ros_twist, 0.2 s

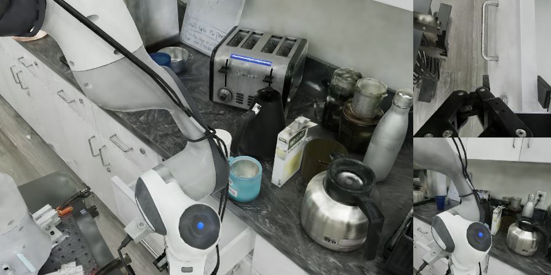R 313 -188 143, 10 48 -87, 97 17 20, 55. Camera 88 -651 925, 43 63 -65, 83 -56 0

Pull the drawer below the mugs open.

twist: {linear: {x: -0.029, y: -0.005, z: 0.000}, angular: {x: -0.01, y: 0.07, z: -0.01}}
gripper: {position: 0.055}
